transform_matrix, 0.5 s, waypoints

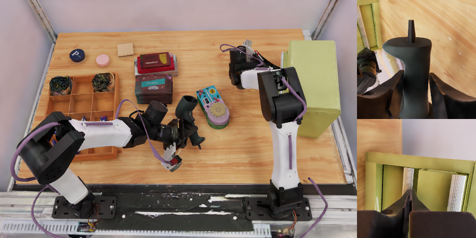R 498 -367 79, 49 -84 -24, 4 -25 97, 1. L 237 -36 75, 2 -81 -58, -11 58 -81, 35. Camera -187 -27 936, 48 3 -88, 1 -100 -3
right matrix: 0.870 0.044 0.491 0.498 0.486 -0.253 -0.837 -0.367 0.087 0.966 -0.241 0.079; gripper: 0.001
left matrix: -0.993 -0.113 0.022 0.237 -0.084 0.577 -0.812 -0.036 0.079 -0.809 -0.583 0.075; gripper: 0.035

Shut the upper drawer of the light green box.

right matrix: 0.871 -0.039 0.490 0.499 0.465 -0.256 -0.848 -0.374 0.158 0.966 -0.205 0.108; gripper: 0.002
left matrix: -0.993 -0.113 0.021 0.237 -0.083 0.577 -0.813 -0.036 0.079 -0.809 -0.582 0.075; gripper: 0.000
